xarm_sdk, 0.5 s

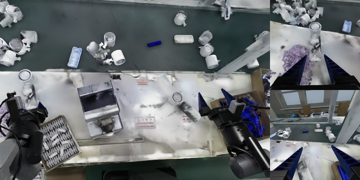R 337 -214 142, 95 15 -29, 16 -99 -1, 103. L 319 498 38, 72 19 -66, 25 -97 0, 64. Camera 144 212 824, 28 -16 -95, -5 -99 15
right.set_servo_cartesian([337.2, -214.2, 141.9, -177.9, -73.2, 6.9])
right.set_gripper_position(850)
left.set_servo_cartesian([318.5, 498.1, 38.0, 180.0, -48.4, 14.6])
left.set_gripper_position(525)

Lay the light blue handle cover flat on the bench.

left.set_servo_cartesian([342.9, 481.0, 103.6, 179.9, -48.0, 11.8])
left.set_gripper_position(645)
